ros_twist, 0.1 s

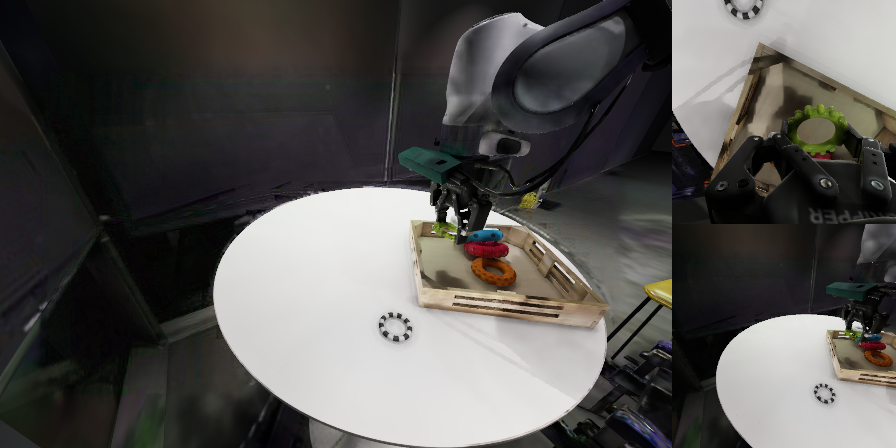R 531 137 118, 0 -1 -100, 96 -29 1, 65. Camera 276 548 381, 77 -42 -48, -50 -87 -4

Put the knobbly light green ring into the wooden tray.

twist: {linear: {x: -0.002, y: -0.008, z: -0.042}, angular: {x: -0.01, y: 0.02, z: 0.02}}
gripper: {position: 0.025}
